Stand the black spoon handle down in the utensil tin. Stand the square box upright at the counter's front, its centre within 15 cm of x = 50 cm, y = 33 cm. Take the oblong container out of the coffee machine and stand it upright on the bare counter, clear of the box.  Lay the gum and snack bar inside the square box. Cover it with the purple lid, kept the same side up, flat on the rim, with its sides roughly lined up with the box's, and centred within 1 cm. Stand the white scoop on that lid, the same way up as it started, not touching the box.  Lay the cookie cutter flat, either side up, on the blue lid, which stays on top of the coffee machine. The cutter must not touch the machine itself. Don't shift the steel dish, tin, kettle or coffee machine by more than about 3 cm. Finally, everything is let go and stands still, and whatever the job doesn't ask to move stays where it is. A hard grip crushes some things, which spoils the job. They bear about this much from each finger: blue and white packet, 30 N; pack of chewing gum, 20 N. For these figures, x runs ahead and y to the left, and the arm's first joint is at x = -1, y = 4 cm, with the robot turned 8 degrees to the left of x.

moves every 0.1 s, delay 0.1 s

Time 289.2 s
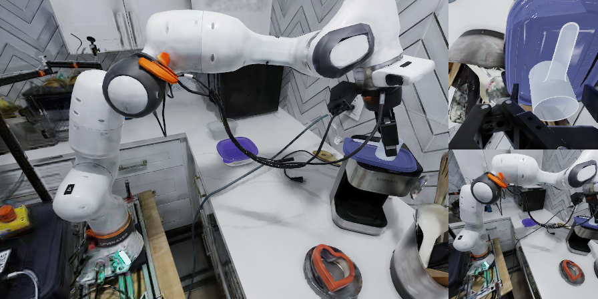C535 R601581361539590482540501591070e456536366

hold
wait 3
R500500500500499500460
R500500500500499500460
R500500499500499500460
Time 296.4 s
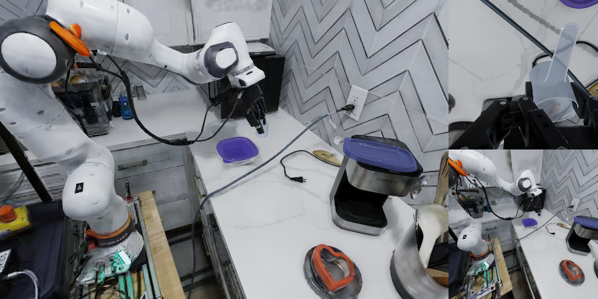C535 R532601420538592486539498592044e407519366

R473529529500501496490
R474529530501501496490
R475530531501501496490
R476531532501501496490
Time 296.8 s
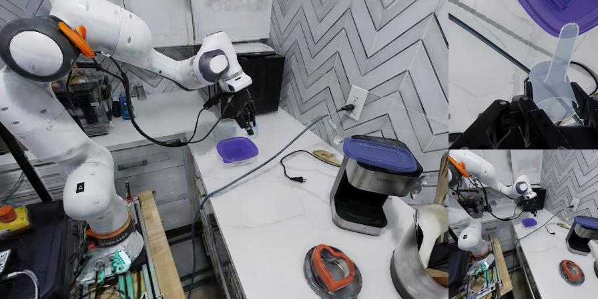C535 R525608430538591486539498592044e407520367

R476532532501501496490
R476532532501501496490
R476532532501501497490
R478533529501501497490
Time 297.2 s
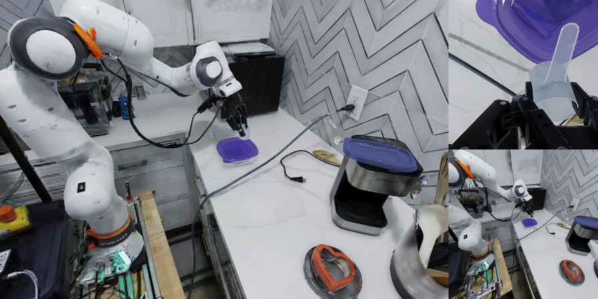C535 R518615439539591486540497592044e409520370

R482532524501501497490
R486529518501501497490
R490527510501500497490
R494525505501500497490
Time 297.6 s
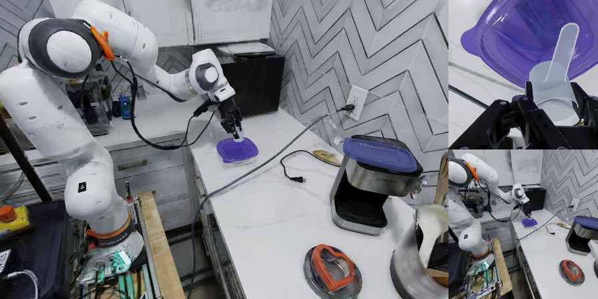C535 R513623447539591486540497591044e412520372

R495522502501500497490
R495520501501500497490
R495518501501500497490
R495516500501500497490
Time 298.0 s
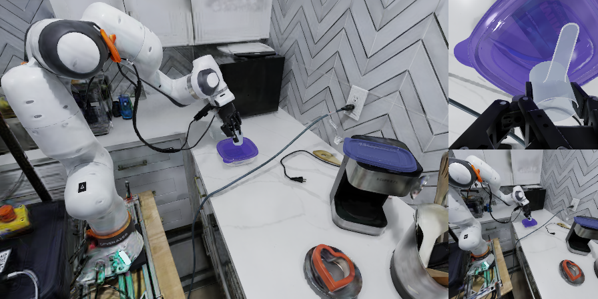C535 R513628447539591486540497591044e415521374

R495514500501500497490
R494514500501500497490
R494514500501500497490
R494513500501500497490
